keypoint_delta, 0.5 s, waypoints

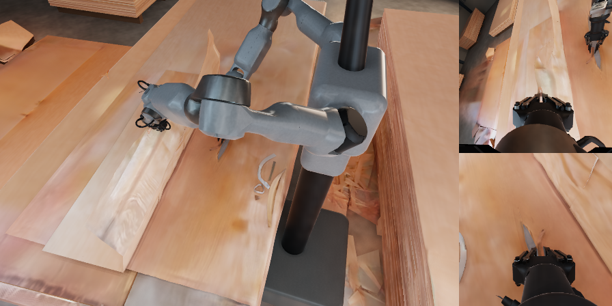R -46 1075 1042, -22 94 -26, -79 -1 62, 21. L -291 787 832, -33 79 52, 84 50 -22, 9. Camera 1106, 0 75 67, 100 0 0

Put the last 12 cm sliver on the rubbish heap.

R496518495506499495498500500 L500500500493496502508505498
